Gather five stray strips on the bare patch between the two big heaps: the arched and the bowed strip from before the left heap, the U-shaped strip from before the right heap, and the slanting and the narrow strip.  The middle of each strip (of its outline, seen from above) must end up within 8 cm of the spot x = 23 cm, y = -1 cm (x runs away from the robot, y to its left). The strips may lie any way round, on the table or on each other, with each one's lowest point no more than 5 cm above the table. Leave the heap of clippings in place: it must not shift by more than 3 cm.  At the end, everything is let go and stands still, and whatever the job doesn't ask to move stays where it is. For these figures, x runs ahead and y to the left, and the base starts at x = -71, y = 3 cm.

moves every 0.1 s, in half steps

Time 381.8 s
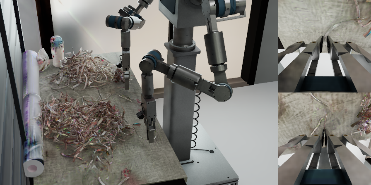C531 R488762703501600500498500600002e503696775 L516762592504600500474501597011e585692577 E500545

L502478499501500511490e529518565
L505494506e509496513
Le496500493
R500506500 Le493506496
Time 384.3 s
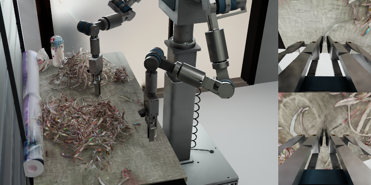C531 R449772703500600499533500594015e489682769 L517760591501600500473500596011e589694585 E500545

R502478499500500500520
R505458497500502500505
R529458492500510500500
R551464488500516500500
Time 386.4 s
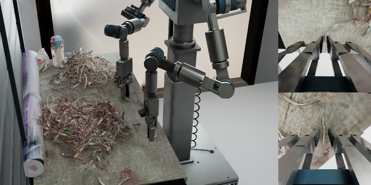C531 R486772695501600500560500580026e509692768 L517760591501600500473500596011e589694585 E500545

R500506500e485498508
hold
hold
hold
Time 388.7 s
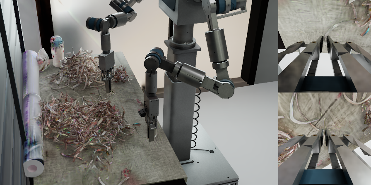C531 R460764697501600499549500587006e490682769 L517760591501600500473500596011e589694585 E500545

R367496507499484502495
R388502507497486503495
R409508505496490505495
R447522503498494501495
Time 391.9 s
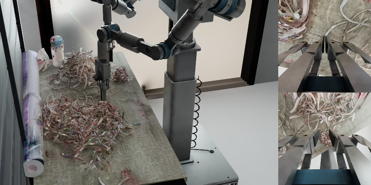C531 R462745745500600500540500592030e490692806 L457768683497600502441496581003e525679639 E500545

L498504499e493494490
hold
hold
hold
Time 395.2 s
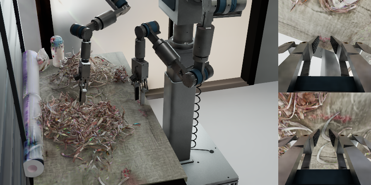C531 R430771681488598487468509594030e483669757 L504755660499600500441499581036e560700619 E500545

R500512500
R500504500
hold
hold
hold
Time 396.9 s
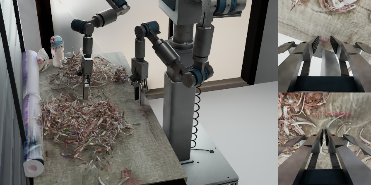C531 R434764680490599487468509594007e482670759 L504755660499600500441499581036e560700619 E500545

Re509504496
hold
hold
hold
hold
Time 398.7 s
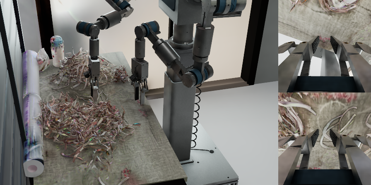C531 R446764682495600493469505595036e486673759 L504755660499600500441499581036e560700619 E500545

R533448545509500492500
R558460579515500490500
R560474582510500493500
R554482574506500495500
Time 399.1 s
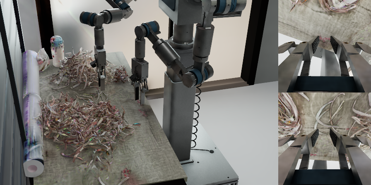C531 R457756696500600499469501595036e486678766 L504755660499600500441499581036e560700619 E500545

R529492544
R507500512
hold
hold
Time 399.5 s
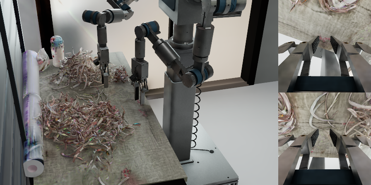C531 R459755700501600501469500595036e487681769 L504755660499600500441499581036e560700619 E500545

hold
hold
hold
hold
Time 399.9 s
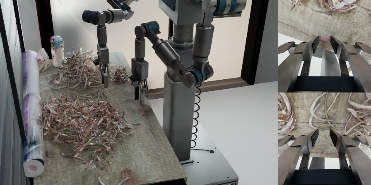C531 R459756700501600501469500595036e487681769 L504755660499600500441499581036e560700619 E500545

hold
hold
hold
hold
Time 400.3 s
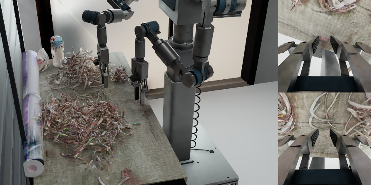C531 R459756700501600501469500595036e487681769 L504755660499600500441499581036e560700619 E500545

hold
hold
hold
hold
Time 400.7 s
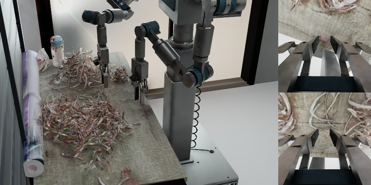C531 R459756700501600501469500595036e487681769 L504755660499600500441499581036e560700619 E500545

done
